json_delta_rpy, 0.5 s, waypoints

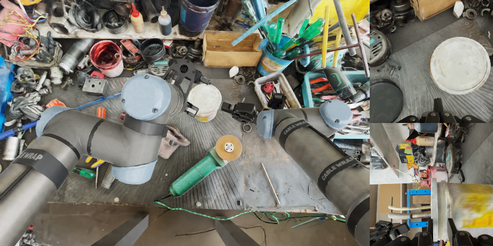R 546 -145 109, 34 94 -9, -4 -8 -100, 21. L 533 -2 176, 31 -17 -93, -49 -87 0, 0. Camera 305 -19 793, 26 1 -97, 3 -100 0

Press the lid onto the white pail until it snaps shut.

{"right": {"position": {"x": -9.6, "y": -26.1, "z": 4.9}, "rotation": {"roll": -0.8, "pitch": 0.7, "yaw": -0.1}, "grip": 0.46}, "left": {"position": {"x": -0.3, "y": 0.3, "z": -0.1}, "rotation": {"roll": 0.1, "pitch": 0.0, "yaw": 0.1}}}
